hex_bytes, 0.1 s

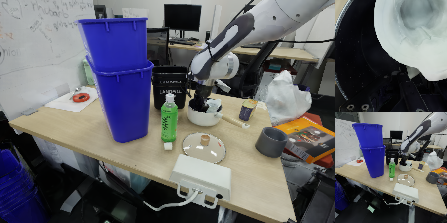R 161 441 689, -8 100 -2, 20 0 -98, 26. Camera 469, 1 53 85, 100 -3 0

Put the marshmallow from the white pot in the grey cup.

7FA7FD7C4800800800C6C
